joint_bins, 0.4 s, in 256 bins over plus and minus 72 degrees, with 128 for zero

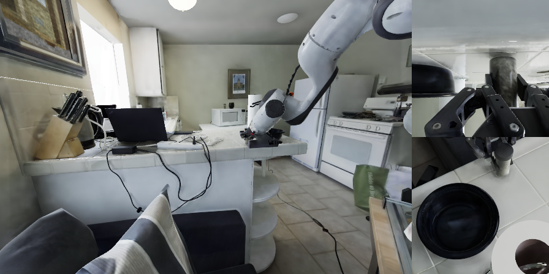R joints 58 31 -68 -125 -96 167 140, 648 -121 39, 62 -59 -52, 69 72 0, 37. Camera 228 683 251, 66 -71 -22, -74 -67 -4

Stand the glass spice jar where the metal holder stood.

127 129 129 128 127 128 130 0
